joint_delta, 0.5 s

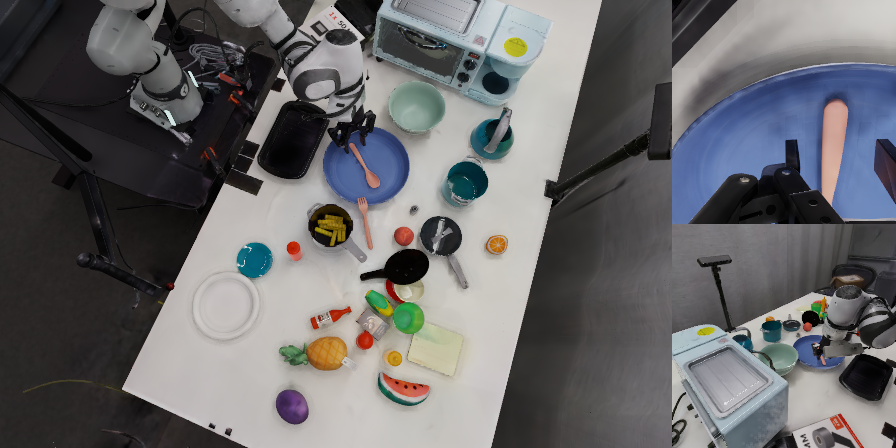R joints 6 19 0 -132 -38 159 81, 560 49 43, 21 -20 -96, 66 75 -1, 51. Camera 713 -482 1090, -10 26 -96, 93 37 0

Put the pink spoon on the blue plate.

R491387536480600414409538
